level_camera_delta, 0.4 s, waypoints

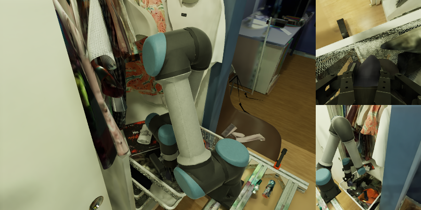R 65 918 590, 9 100 -2, -49 6 87, 37. Camera 846, 0 63 77, 100 0 0

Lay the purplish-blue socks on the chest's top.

R493434548520466508463
